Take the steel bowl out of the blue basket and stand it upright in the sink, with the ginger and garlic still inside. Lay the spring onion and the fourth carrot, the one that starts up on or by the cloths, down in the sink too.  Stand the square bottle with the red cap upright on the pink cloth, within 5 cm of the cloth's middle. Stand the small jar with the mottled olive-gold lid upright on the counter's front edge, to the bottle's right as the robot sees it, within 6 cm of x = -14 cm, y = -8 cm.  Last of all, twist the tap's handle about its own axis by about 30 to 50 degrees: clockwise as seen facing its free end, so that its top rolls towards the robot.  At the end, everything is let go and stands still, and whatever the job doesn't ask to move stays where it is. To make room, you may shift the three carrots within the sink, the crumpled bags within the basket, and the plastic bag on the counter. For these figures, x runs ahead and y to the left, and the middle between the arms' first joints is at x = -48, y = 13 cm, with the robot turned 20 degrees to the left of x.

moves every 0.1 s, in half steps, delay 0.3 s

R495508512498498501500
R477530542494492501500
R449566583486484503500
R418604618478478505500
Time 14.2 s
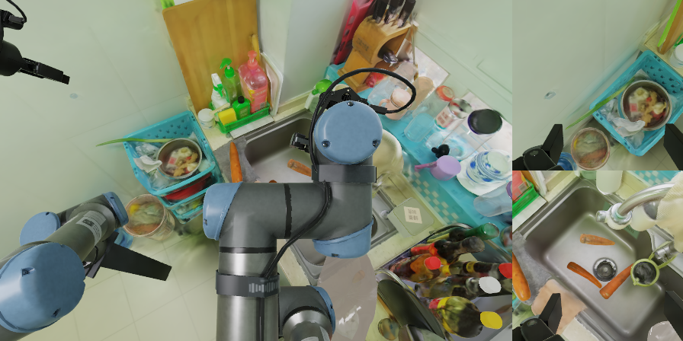C563 R539634331515588544595499469087 L364630387512588547596502472087

R393640636472472506500
R369670637469470505500
R351696624466466504500
R341708602465466503500
R345710570465468503500
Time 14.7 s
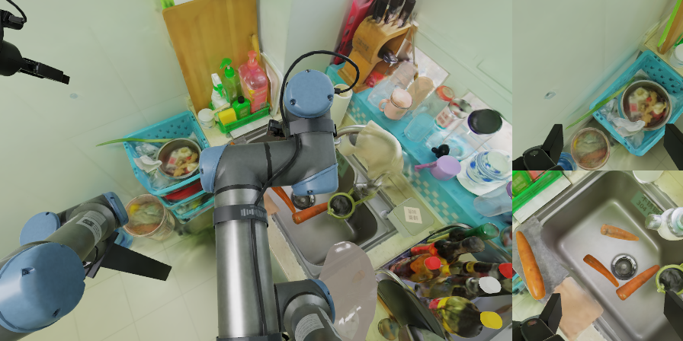C563 R523654353507594533599499483087 L364630387512588547596502472087

R358700543469472501500
R379678519472476499500
R407640504479480500500
R444590496487488500500
R476540497494496501500
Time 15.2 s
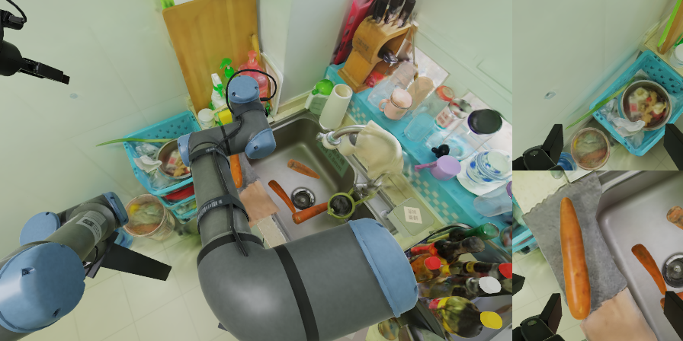C563 R489700372500600508600500508087 L364630387512588547596502472087

R495510498
hold
hold
hold
R499512498500500500488
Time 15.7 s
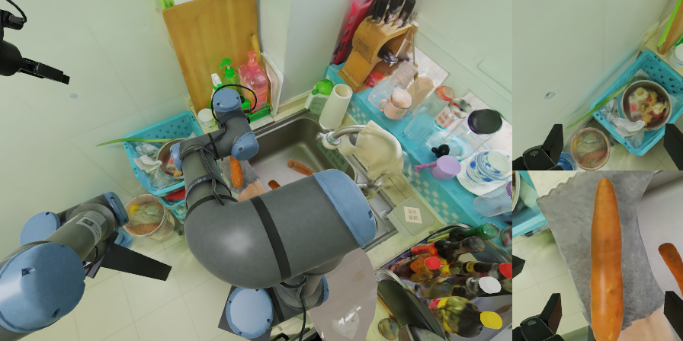C563 R480715372500600500599500515087 L364630387512588547596502472087

R499524498500500500488
R499530498500500500488
R501532497499500498486
R501532497499500498487
R501534497500500500487
R501534497
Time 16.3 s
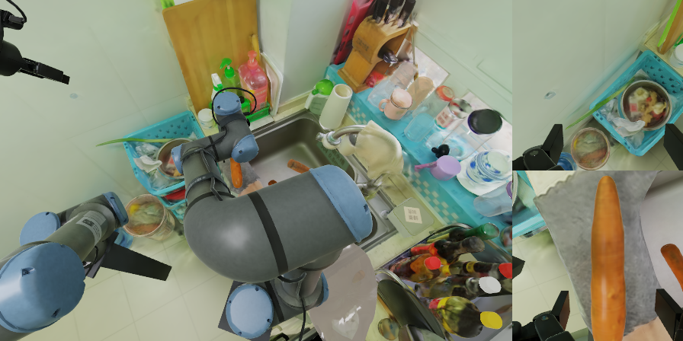C563 R479719372500600500599500515075 L364630387512588547596502472087

R500524496
R501524497
R502524499
R502522499
R501520497
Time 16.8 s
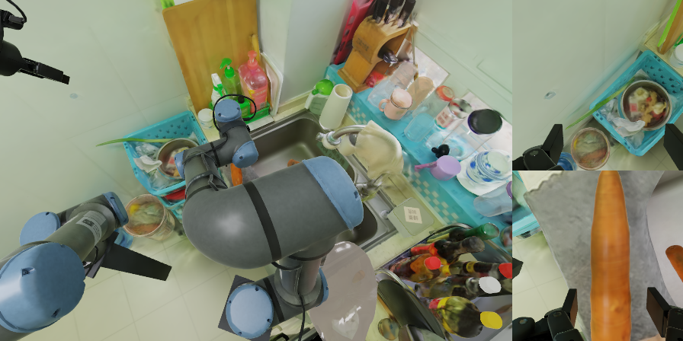C563 R479725372500600500599500515062 L364630387512588547596502472087

R501522497
R501520497
R500512500
R500508500
R500506500
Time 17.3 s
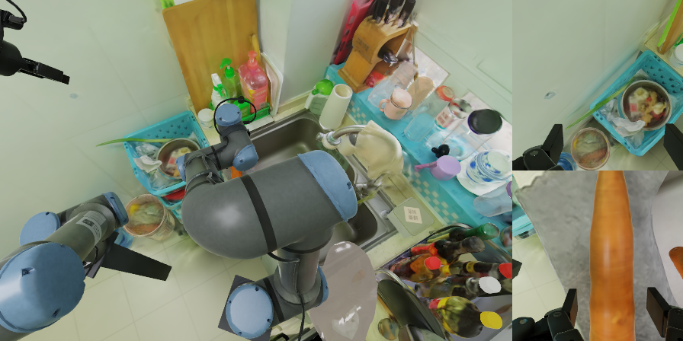C563 R479730372500600500599500515062 L364630387512588547596502472087

R502504499
R501502497499500498460
R501502497499500498460
R501502497500500500460
R501500502500500500460
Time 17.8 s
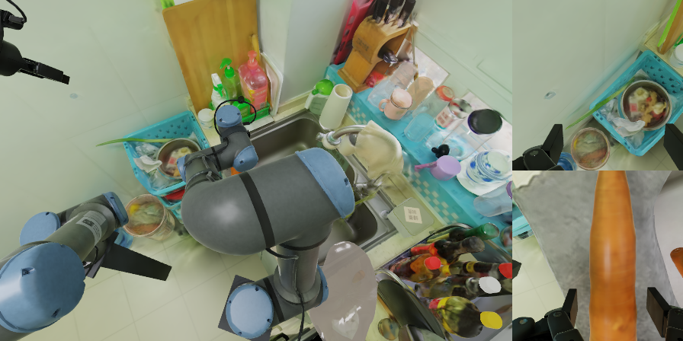C563 R479731372500600500599500515062 L364630387512588547596502472087

R500502500500500500460
R502500499499500498460
R500500500500500500460
hold
hold
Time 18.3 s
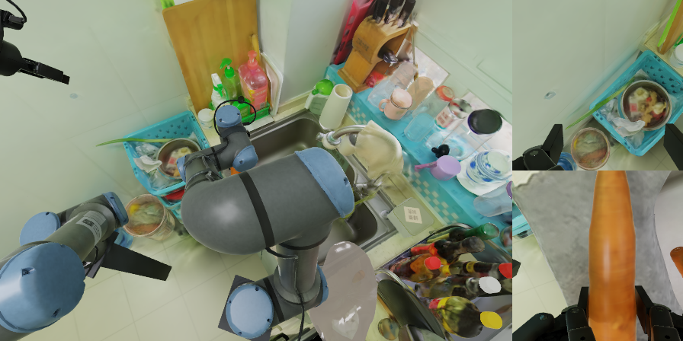C563 R479731372500600500599500515041 L364630387512588547596502472087

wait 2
R500488500
R500476500
R500466500
R499474503
R499474503
R499470503
R499464503
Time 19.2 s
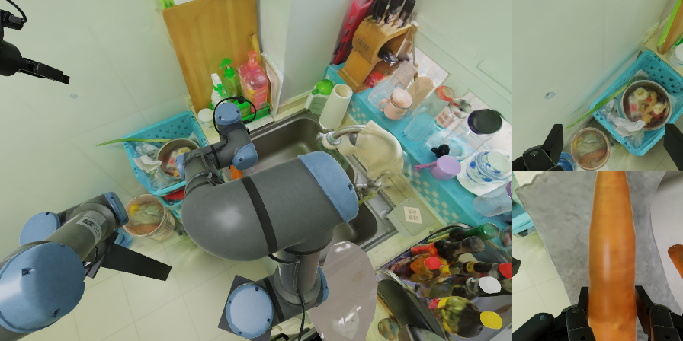C563 R479728371500600499599500515041 L364630387512588547596502472087

R499478503
R499490503
R499496503
R499496503
R499496503
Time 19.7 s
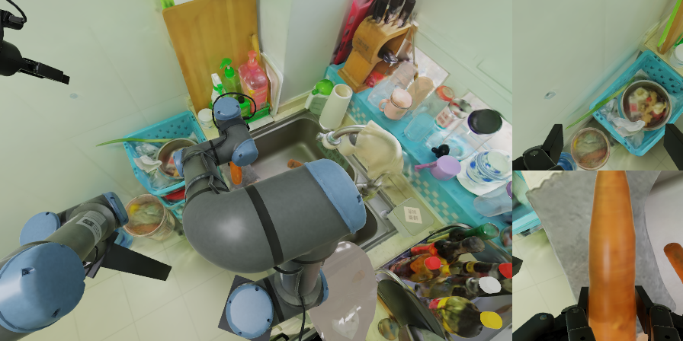C563 R479723371500600499599500515041 L364630387512588547596502472087

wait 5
R510502497500498500490
R536504490500494500490
R574510477500490500490
R607514462498484501490
R628518446497482504490
R636520433497478504490
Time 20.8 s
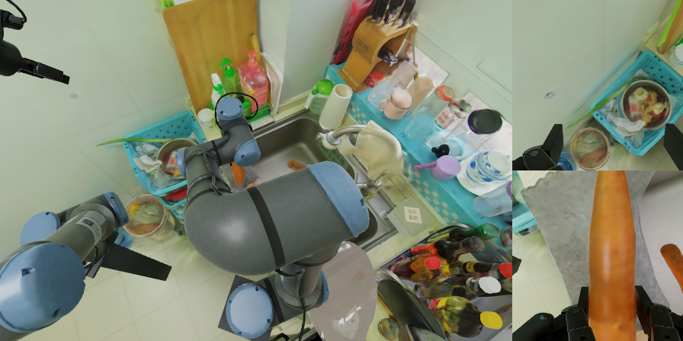C563 R483723371500600500598500517041 L364630387512588547596502472087

R637522421497478504490
R630522416497478504490
R615520414498480505490
R594518421500482504490
R567514435501486502490
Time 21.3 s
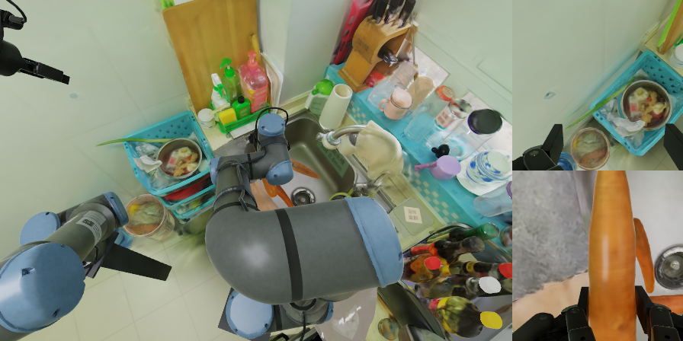C563 R512727357498600498594503533041 L364630387512588547596502472087

R541510458500490500490
R517504480
R505502493
hold
R501502497
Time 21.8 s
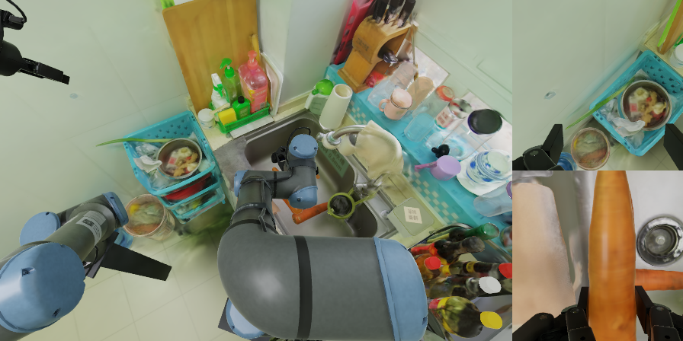C563 R530730343496600498590505543041 L364630387512588547596502472087

R501502497
R501502497
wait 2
R504510498
R516534492501494502490
R533566485501488502490
R549598472499482503490
R557616458498478501490
R561628441499476503490
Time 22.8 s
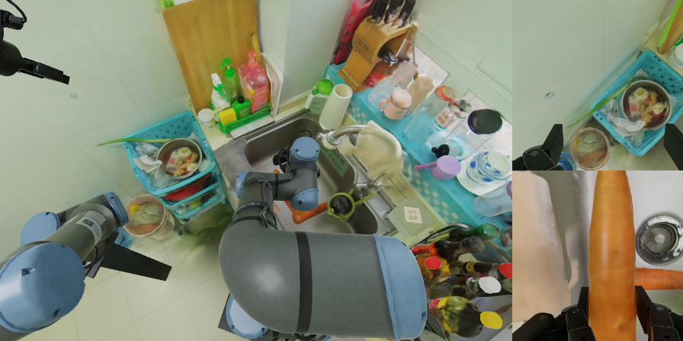C563 R532733342496600498589505546041 L364630387512588547596502472087

R559626424501474502490
R554620413501474502490
R544604411501474502490
R534588419501478502490
R522564434501484502490
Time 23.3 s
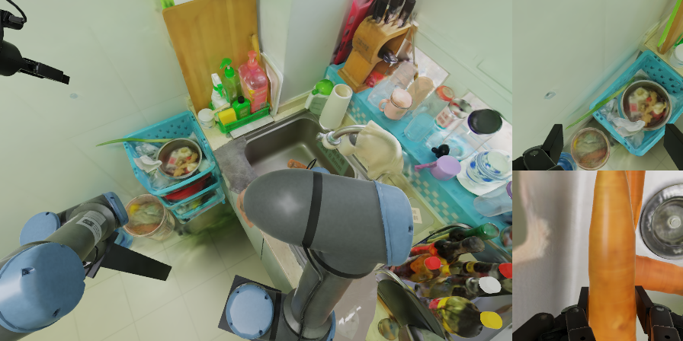C563 R545760330495600497579506561041 L364630387512588547596502472087

R511538456501490502490
R505516479
R500504496
hold
hold
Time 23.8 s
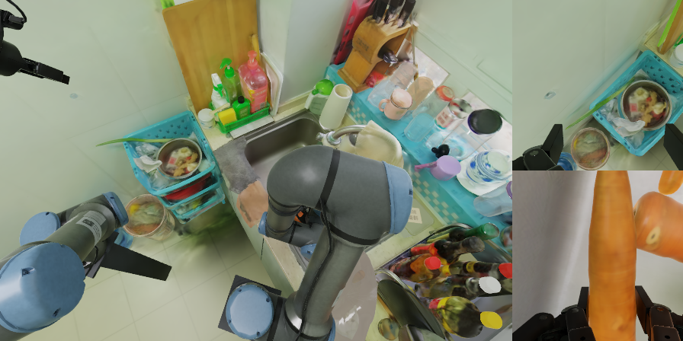C563 R551776314494600497570506571041 L364630387512588547596502472087

hold
R498508501
R498514501
R500518500
R501518502
R501518502
R498516501
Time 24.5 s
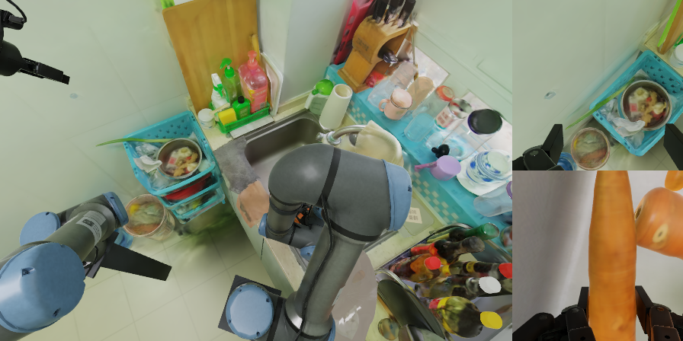C563 R551777314494600497569507572041 L364630387512588547596502472087

R500512500
R501508502
R501506502
hold
R501502502500500500519
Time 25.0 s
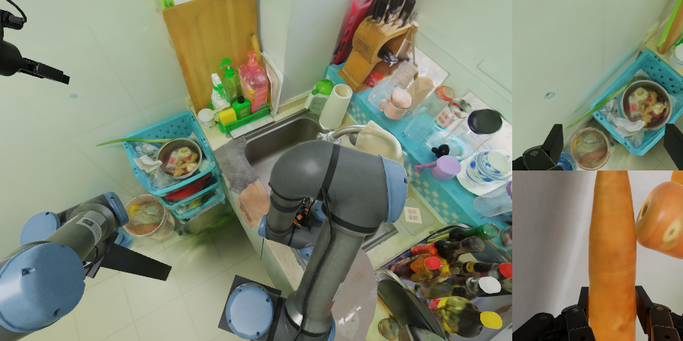C563 R551781314494600497569507572041 L364630387512588547596502472087

R501500502500500500519
R501498502500500500519
R500498500500500500514
R500486500
R500476500
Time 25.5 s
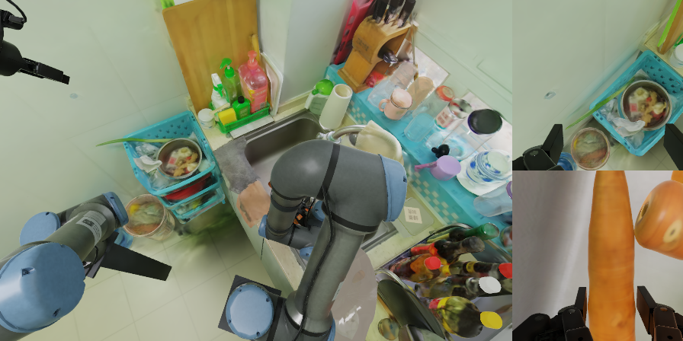C563 R551781314494600497569507572053 L364630387512588547596502472087

R500466500500500500506
R500466500500500500506
R500466500500500500506
R499474498
R499476498
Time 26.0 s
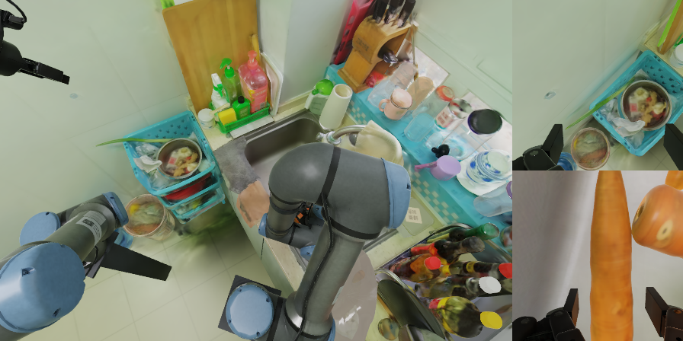C563 R551777314494600497569507572063 L364630387512588547596502472087

R499474498
R500480500
R500490500
hold
hold
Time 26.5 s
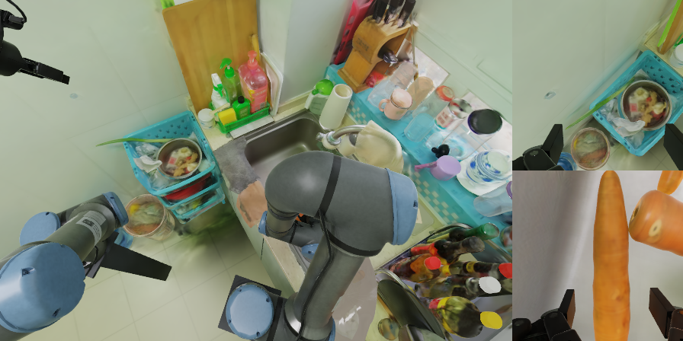C563 R551771314494600497569507572066 L364630387512588547596502472087

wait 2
R498500530501498497500
R489500608503494492500
R469496702506488486500
R437490757509484482500
R412482745509486484500
R421484675508490489500
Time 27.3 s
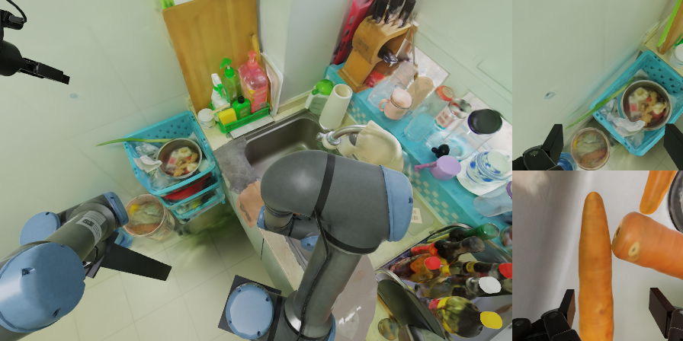C563 R550770326497600498568504573066 L364630387512588547596502472087

R457492581504496495500
R490500519
hold
hold
hold
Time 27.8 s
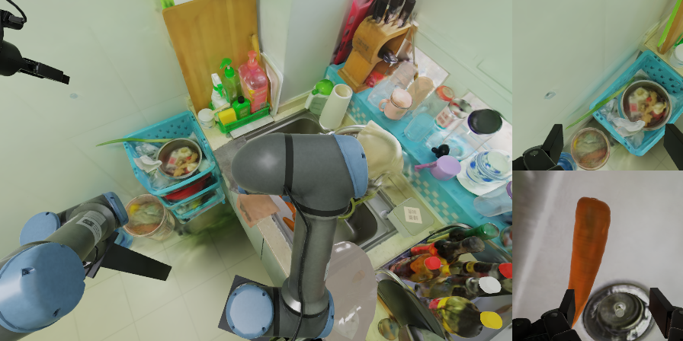C563 R536767366506600504561494579066 L364630387512588547596502472087

R509502518500498500500
R532506565504490498500
R563508620508482498500
R590508649510478497500
R594506640510480497500
R571504596508486498500
R534504543504492498500
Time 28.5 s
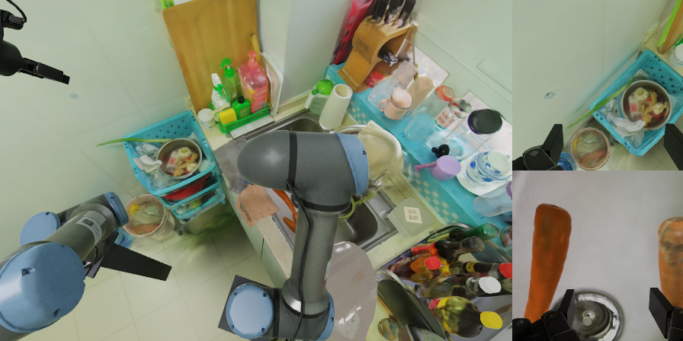C563 R543768380506600507556490583066 L364630387512588547596502472087

R507502510
hold
hold
hold
hold
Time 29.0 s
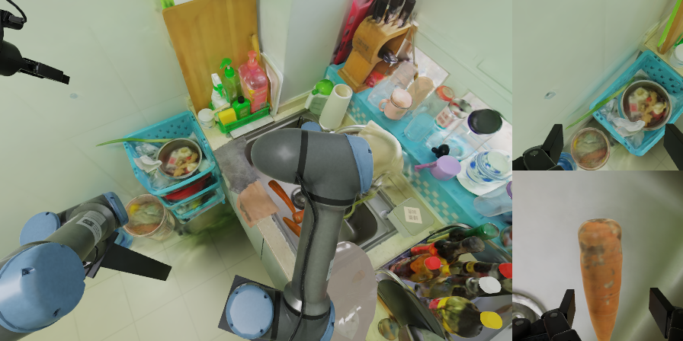C563 R554769395507599512548486586066 L364630387512588547596502472087

R497512499
R495524498
R493532499
R495524498
R497524499
R498526501
R498530501
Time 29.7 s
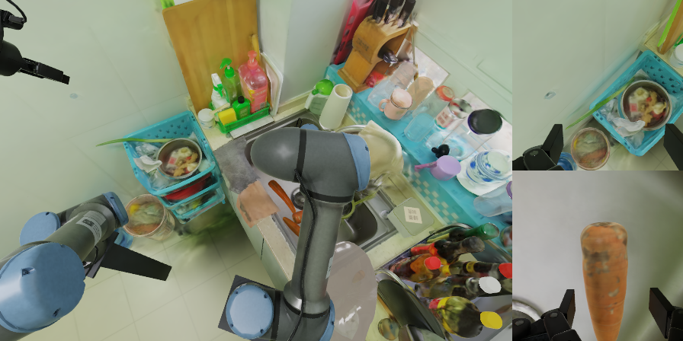C563 R553773395507599512548486587066 L364630387512588547596502472087

R499522503
R501520502
R502518504
R502518504
R502512504
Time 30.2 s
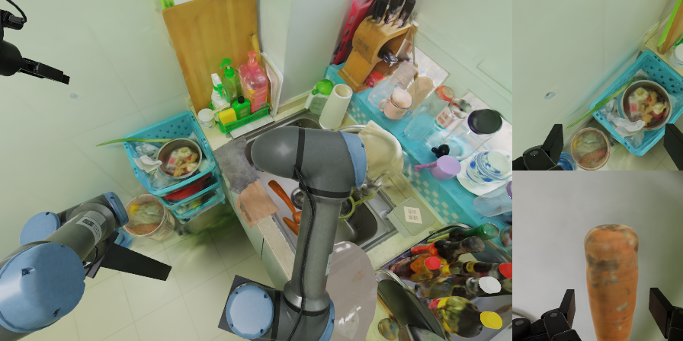C563 R553778395507599512548486587066 L364630387512588547596502472087

R502508504
R502506504
R501504502
hold
R501500502501500502460
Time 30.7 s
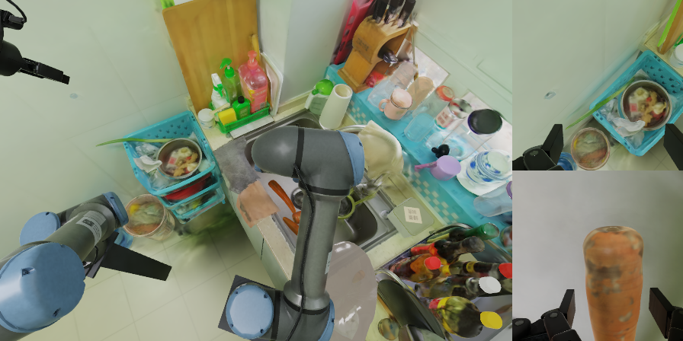C563 R553781396507599512548486587066 L364630387512588547596502472087

R501500502501500502460
R501500502500500500460
R500500500500500500460
R500500500500500500460
R500500500500500500460
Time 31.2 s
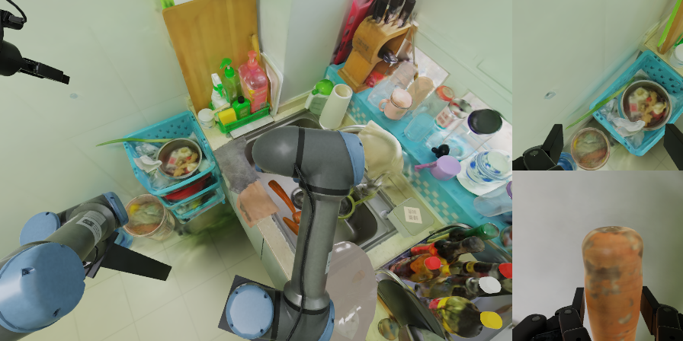C563 R553782396507599512548486587047 L364630387512588547596502472087

R500500500500500500460
hold
hold
hold
hold
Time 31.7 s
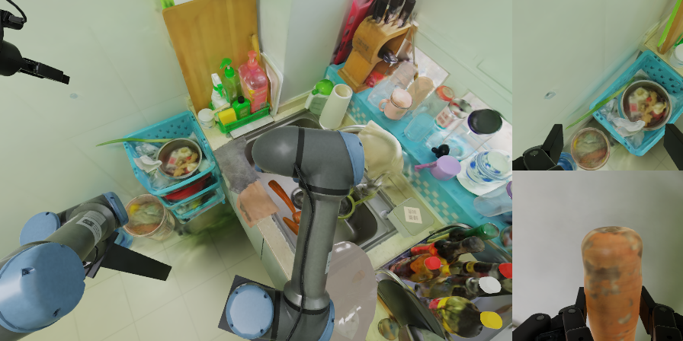C563 R553782396507599512548486586045 L364630387512588547596502472087

R500488500
R500476500
R500476500
R500474500
R500474500
R501476502
R501488502
R501496502
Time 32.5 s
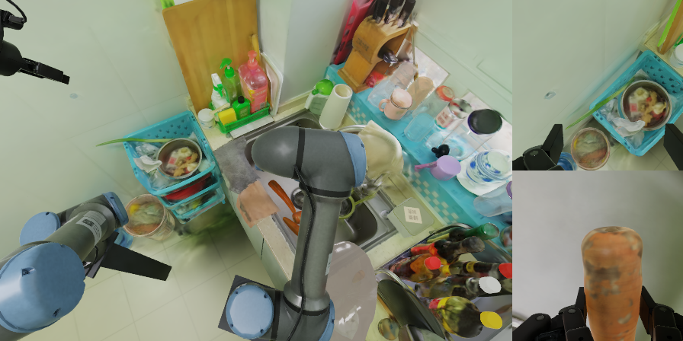C563 R553778396507599512548487587045 L364630387512588547596502472087

R501496502
R501496502
hold
hold
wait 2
R501502484500498500490
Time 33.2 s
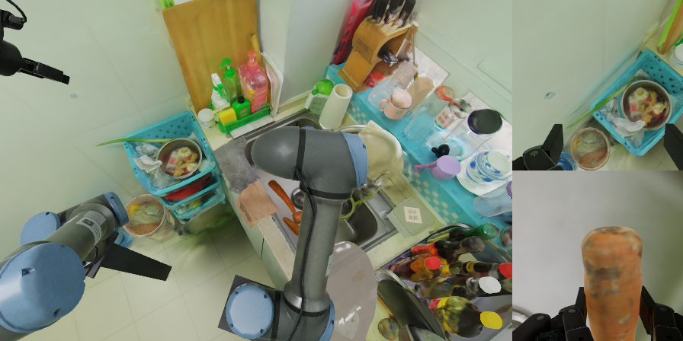C563 R553776396507599512548486586045 L364630387512588547596502472087

R503504442500488500490
R506506391500478500490
R507504359500472500490
R501502361500474500490
R500498401500482500490
R500498453500490500490
R501500488
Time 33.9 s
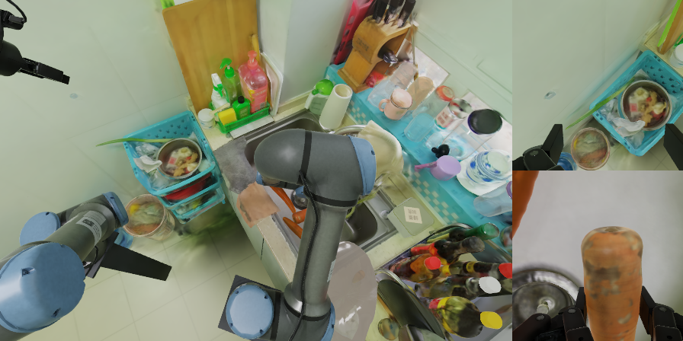C563 R554777376505599513536487592045 L364630387512588547596502472087

hold
hold
hold
hold
R499510498
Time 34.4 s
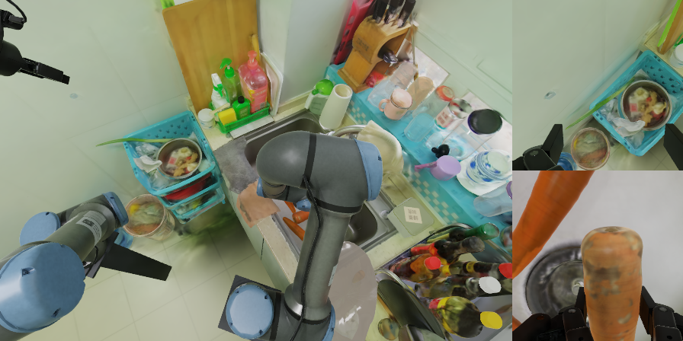C563 R554776367504599513530486594045 L364630387512588547596502472087

R499518498
R499524498
R499524503
R499518503
R499512503
R500506500
R501504502
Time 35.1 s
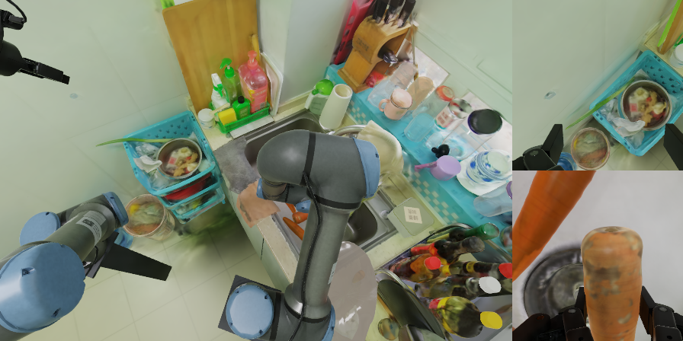C563 R554780367504599513530487594045 L364630387512588547596502472087

R501502502500502500519
R501500502500500500519
R500500500500500500519
R500500500500500500515
R499488498501504497500
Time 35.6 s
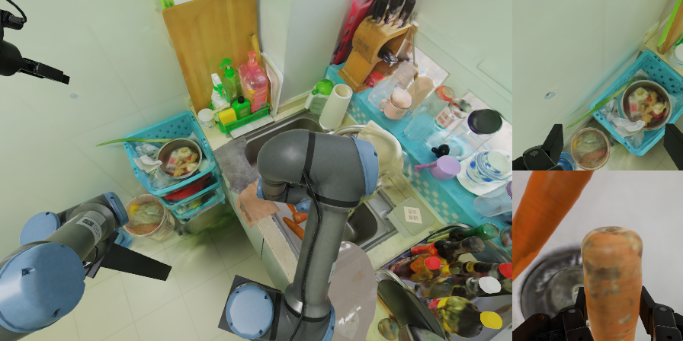C563 R554781367504599513531486594047 L364630387512588547596502472087

R499476498503504494500
R497466499504506491500
R498474501503504494500
R498474501503504494500
R500472500503504494500
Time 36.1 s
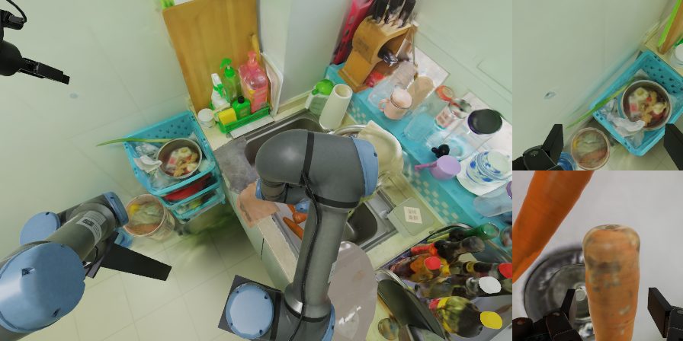C563 R554779367507599514532485594064 L364630387512588547596502472087

R498464501505506493500
R498476501503504496500
R498490501
hold
hold
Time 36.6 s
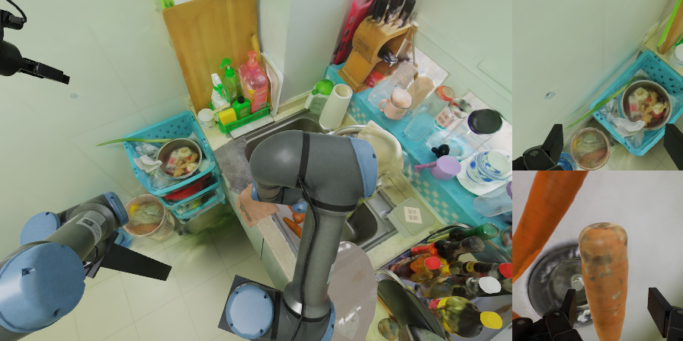C563 R554773367512598516535481592064 L364630387512588547596502472087

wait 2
R497494499
R494480497500506500500
R487458489501516502500
R481438481500526504500
R476422472501532506500
R471412463501538506500
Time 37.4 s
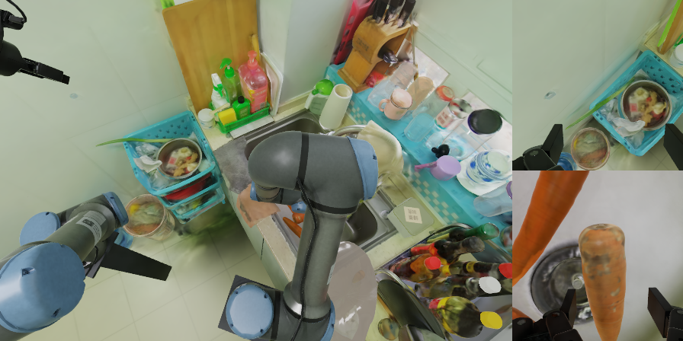C563 R553770366513598516537480591064 L364630387512588547596502472087

R468404451501544506500
R465402442501548506500
R465404433501550506500
R466410423503550505500
R468418417503550505500
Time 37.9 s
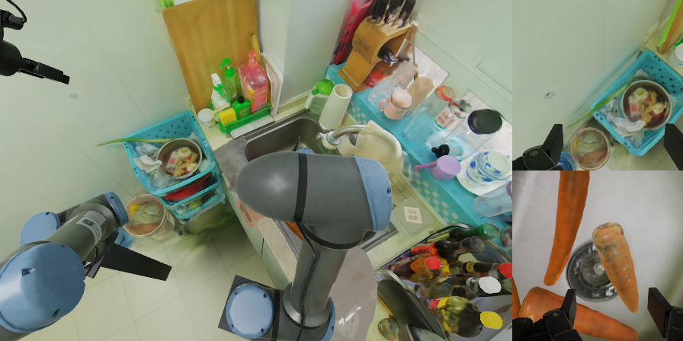C563 R547751358512598513562482576064 L364630387512588547596502472087

R470428414503548505500
R474440416500546504500
R478452419500542504500
R482464428501538502500
R486472439501532502500
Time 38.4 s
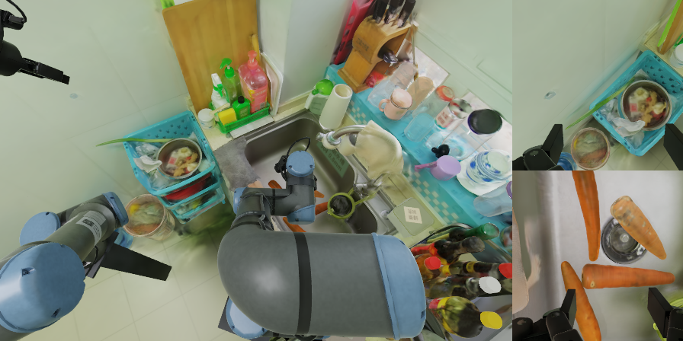C563 R539732341512599510588485546064 L364630387512588547596502472087

R492482455501524502500
R496490471501514502500
R497498486
R499500494
hold
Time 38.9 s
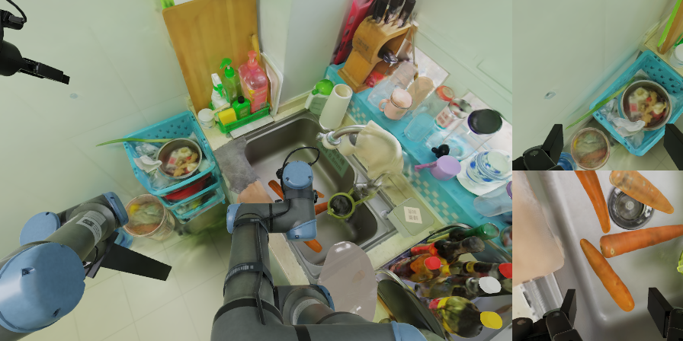C563 R536725327512599507597487522064 L364630387512588547596502472087

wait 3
R504498498500504500500
R512488493500516500500
R526474489500532500500
R536458483501550502500
R545446474503562501500
R549438465503570501500
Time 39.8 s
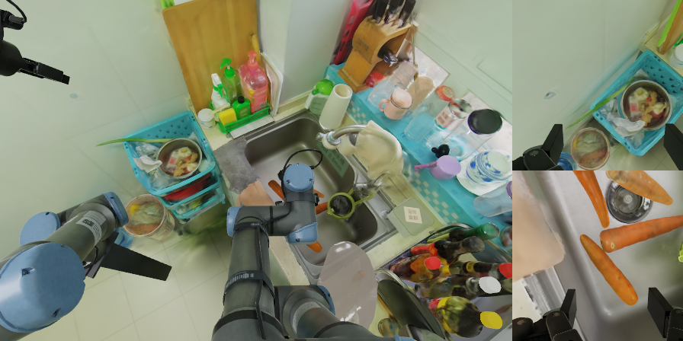C563 R537724325512599506598487514064 L364630387512588547596502472087

R552432457503574501500
R551430451503576501500
R546430446504574500500
R540434447504568498500
R533442451502558499500
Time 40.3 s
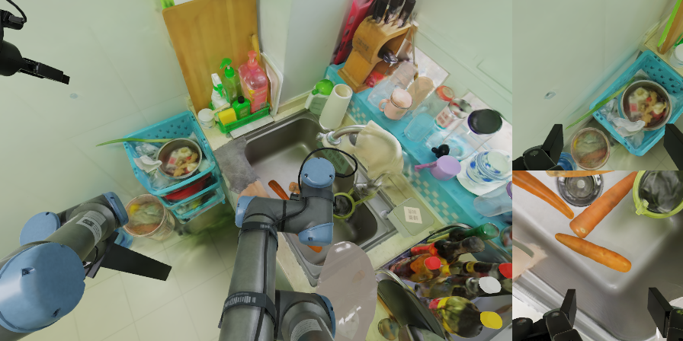C563 R547711317513599500592488464064 L364630387512588547596502472087

R525456462502546499500
R516472474502528499500
R506488490502512499500
R502494499
hold
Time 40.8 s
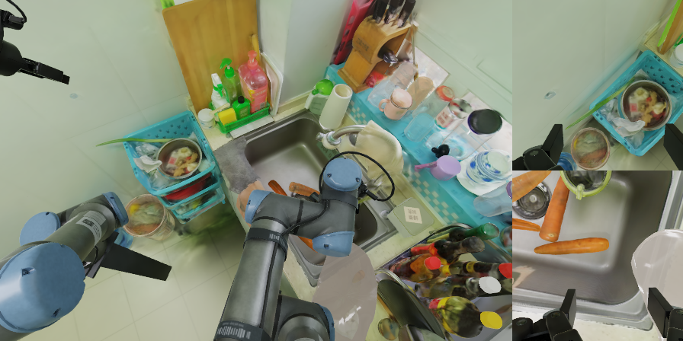C563 R555698306513599496566488426064 L364630387512588547596502472087

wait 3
R513500491501506497500
R545500461505524493500
R585498417510546485500
R613496368516568478500
R621494330519582472500
